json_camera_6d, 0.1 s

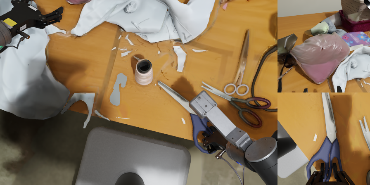R 187 106 736, -15 -5 99, 78 -62 9, 18. L -224 -213 677, 44 -60 67, 85 51 -10, 70. Camera 764, -1 -15 -99
{"right": {"position": [0.187, 0.106, 0.736], "rotation": [-0.611, -0.780, -0.134, 0.776, -0.624, 0.090], "gripper": 0.018}, "left": {"position": [-0.224, -0.213, 0.677], "rotation": [0.283, -0.615, -0.736, 0.851, 0.515, -0.102], "gripper": 0.070}}

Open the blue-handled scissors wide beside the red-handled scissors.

{"right": {"position": [0.187, 0.106, 0.736], "rotation": [-0.617, -0.776, -0.134, 0.772, -0.629, 0.091], "gripper": 0.035}, "left": {"position": [-0.224, -0.213, 0.677], "rotation": [0.283, -0.615, -0.736, 0.851, 0.515, -0.102], "gripper": 0.070}}
